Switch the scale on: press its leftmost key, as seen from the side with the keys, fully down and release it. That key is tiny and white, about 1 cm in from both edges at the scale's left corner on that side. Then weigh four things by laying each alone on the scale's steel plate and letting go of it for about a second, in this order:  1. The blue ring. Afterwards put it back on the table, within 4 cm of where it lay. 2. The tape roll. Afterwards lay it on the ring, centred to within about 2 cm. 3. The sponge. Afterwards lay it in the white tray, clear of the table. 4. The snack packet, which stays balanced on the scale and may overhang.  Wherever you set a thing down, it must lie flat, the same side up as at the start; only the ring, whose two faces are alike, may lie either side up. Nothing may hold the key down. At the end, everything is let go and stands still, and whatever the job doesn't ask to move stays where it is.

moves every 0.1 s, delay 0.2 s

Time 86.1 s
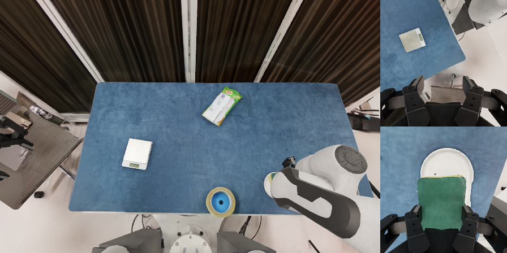C567 R586697275500600499517499401055e560546208 L405607276500600500450500413060e434558161

hold
hold
hold
hold
hold
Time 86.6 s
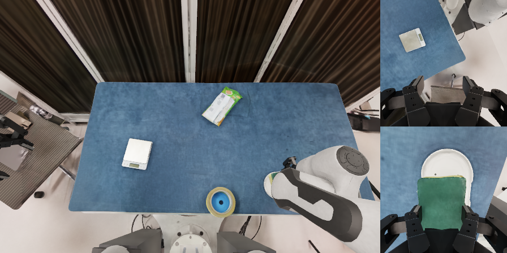C567 R586696275501600500517500401055e559546208 L405607276500600500450500413060e434558161

R502504500
R505508499
R510515498
R515521497
R515525497
R514525498
R511524500
R509522502
R508520503
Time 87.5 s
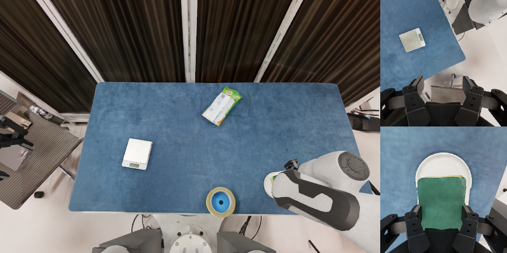C567 R588701274500600501517501401055e561547213 L405607276500600500450500413060e434558161

R507519505
R506515505
R504512506
R503509506
R502507507
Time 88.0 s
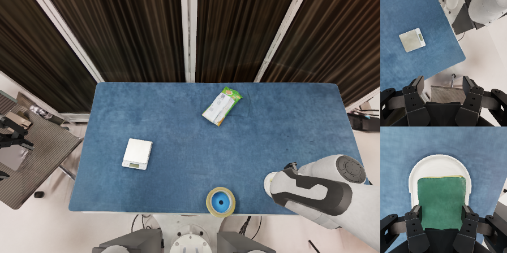C567 R590706273500600501516501401055e563548220 L405607276500600500450500413060e434558161

R502506507499500500530
R502505506499500500530
R502505505499500500530
R501504503499500500523
R500503502500500500514
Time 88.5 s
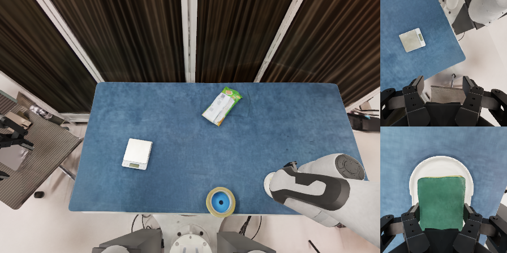C567 R591707274500600500516500401067e564549222 L405607276500600500450500413060e434558161

R499501501500500500505
hold
hold
hold
hold
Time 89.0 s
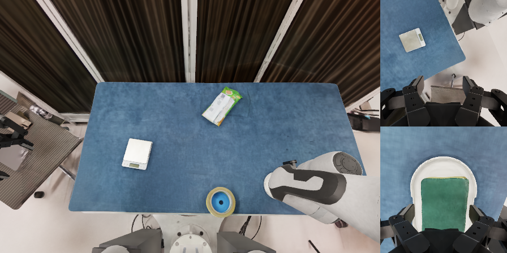C567 R591708275500600500517500401085e564549224 L405607276500600500450500413060e434558161

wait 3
R500492499
R500486499
R500474499
R499465497
R498451496
R497440495
R498433493
R500430492
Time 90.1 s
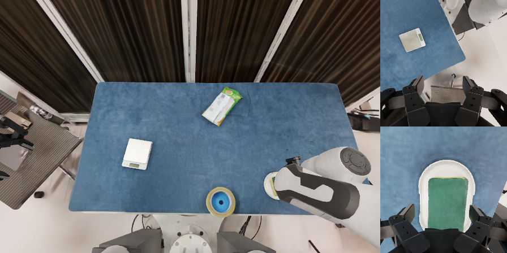C567 R591700276500600500518500402085e562547214 L405607276500600500450500413060e434558161

R502440491
R502452491
R502471490
R503485490498501498500
R503495491497501498500
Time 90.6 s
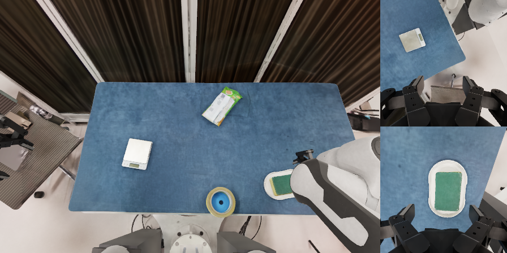C567 R590679277498600502518502402085e555546189 L405607276500600500450500413060e434558161

R503499491497502498500
R503500491497502498500
R503500491497502498500
R503500492497501498500
R502499495
